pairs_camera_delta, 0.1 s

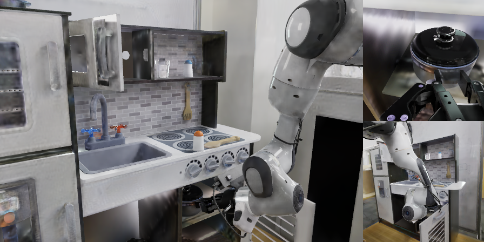R 69 276 986, -68 23 70, 68 -15 71, 33. Camera 273, 0 -98 -21

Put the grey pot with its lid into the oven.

position x=+0 y=+0 z=+0 rotation rx=+0.0 ry=-0.1 rz=+0.0 grip=-28
